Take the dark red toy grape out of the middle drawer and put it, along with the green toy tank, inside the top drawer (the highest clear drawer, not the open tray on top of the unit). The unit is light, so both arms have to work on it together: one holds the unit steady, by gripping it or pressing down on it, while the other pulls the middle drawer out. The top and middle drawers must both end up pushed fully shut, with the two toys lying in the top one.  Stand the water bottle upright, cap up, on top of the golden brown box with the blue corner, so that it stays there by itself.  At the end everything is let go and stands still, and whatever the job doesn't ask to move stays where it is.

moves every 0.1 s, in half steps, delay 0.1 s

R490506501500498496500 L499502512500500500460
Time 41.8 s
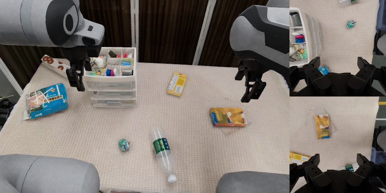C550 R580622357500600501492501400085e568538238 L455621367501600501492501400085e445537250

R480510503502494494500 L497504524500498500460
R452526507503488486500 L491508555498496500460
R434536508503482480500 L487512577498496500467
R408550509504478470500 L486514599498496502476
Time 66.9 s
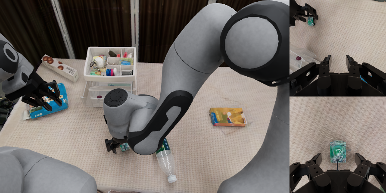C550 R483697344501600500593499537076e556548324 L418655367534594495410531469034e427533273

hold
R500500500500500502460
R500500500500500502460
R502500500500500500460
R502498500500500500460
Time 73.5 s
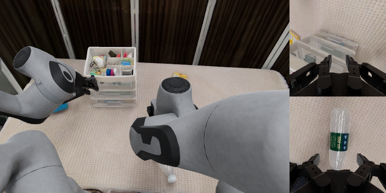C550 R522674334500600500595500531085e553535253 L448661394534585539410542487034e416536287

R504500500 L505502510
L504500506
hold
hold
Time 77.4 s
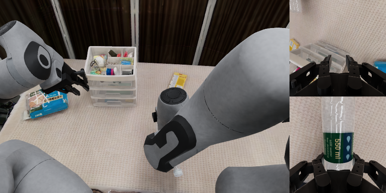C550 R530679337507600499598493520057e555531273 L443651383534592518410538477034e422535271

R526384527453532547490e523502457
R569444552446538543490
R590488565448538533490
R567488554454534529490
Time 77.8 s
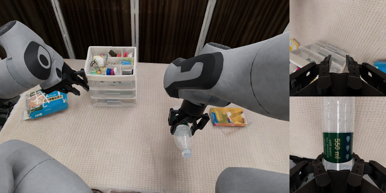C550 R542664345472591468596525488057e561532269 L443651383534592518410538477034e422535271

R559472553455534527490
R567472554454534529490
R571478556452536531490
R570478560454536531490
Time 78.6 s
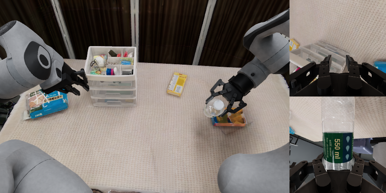C550 R570655365423541452561526425057e595544315 L443651383534592518410538477034e422535271

R570470564456538533490
R568474564458536531490
R568480562460536528490
R543510542477522519490
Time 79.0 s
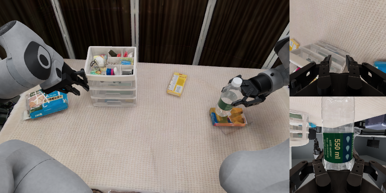C550 R588651378404505471529502404057e612562325 L443651383534592518410538477034e422535271

R518540525493510510490
R493544512
R493532510
R502514508
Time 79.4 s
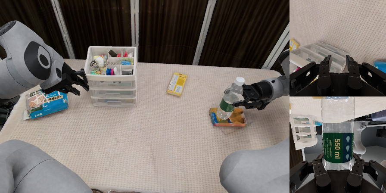C550 R590660380403500475525498403057e618571329 L443651383534592518410538477034e422535271

R502510506
R498504506
R496498506
R496498506
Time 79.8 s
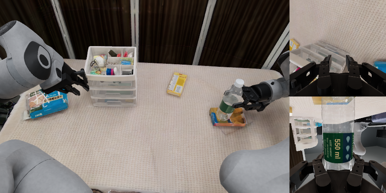C550 R590661380403500475525498403057e619572329 L443651383534592518410538477034e422535271

R496498506
R496498506
R496498506
R498498504
R500498504
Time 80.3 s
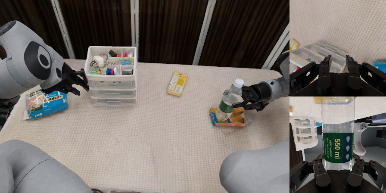C550 R590661381403500475525499403057e619572329 L443651383534592518410538477034e422535271

hold
hold
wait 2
R500498500500500500528
R500500500500500500528
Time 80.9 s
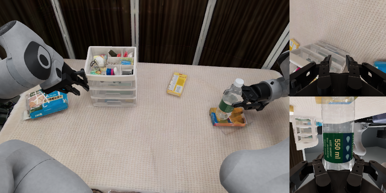C550 R590661381403500475525500403057e619572329 L443651383534592518410538477034e422535271

R500498500500500500528
R500498500500500500521
R512498503500500500513
R526498504
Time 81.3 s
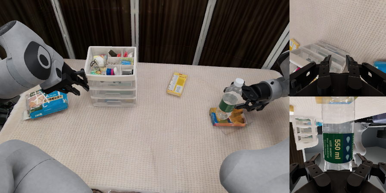C550 R590661381403500475525500403082e619573329 L443651383534592518410538477034e422535271

R549498511
R561500512
R565490516
R563482514
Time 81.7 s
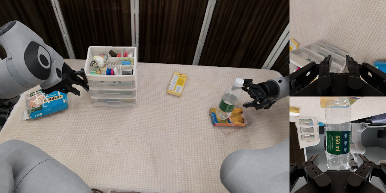C550 R602660384403500476524500403085e623578329 L443651383534592518410538477034e422535271

R557468513
R551464511
R533472508
R518482507
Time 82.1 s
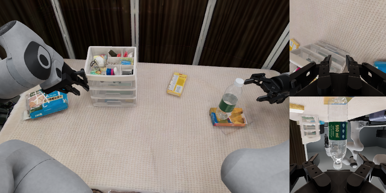C550 R611654386403500476524500403085e626581328 L443651383534592518410538477034e422535271

R504496504
hold
hold
hold
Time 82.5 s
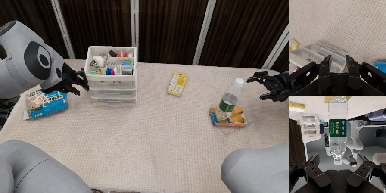C550 R613652387403500475525500403085e626582328 L443651383534592518410538477034e422535271

hold
hold
hold
hold
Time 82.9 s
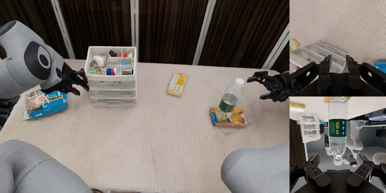C550 R613652387403500475525500403085e626582328 L443651383534592518410538477034e422535271

hold
hold
hold
hold
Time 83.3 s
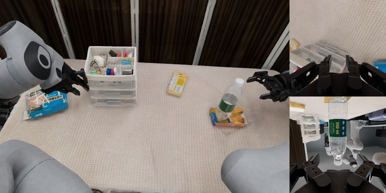C550 R613652387403500475525500403085e626582328 L443651383534592518410538477034e422535271

hold
hold
hold
hold
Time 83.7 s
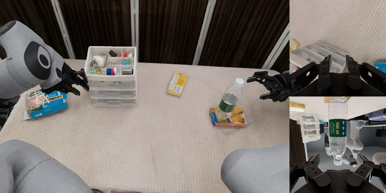C550 R613652387403500475525500403085e626582328 L443651383534592518410538477034e422535271

done
